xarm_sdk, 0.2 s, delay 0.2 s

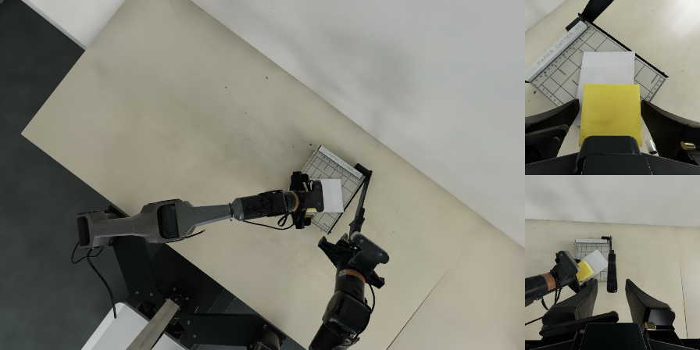R 388 -269 243, 49 1 -87, 1 -100 0, 45. L 426 -144 25, 31 -38 -87, -78 -63 0, 99. Camera 366 -17 1040, 4 3 -100, 59 -81 0
right.set_servo_cartesian([387.7, -268.5, 243.0, 179.9, -29.6, 0.8])
right.set_gripper_position(384)
left.set_servo_cartesian([426.0, -144.5, 24.7, 179.9, -29.2, -51.1])
left.set_gripper_position(843)

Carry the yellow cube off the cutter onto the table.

right.set_servo_cartesian([373.9, -268.6, 254.7, 179.6, -31.7, 1.0])
left.set_servo_cartesian([426.0, -144.4, 24.7, 179.9, -29.2, -51.1])
left.set_gripper_position(849)
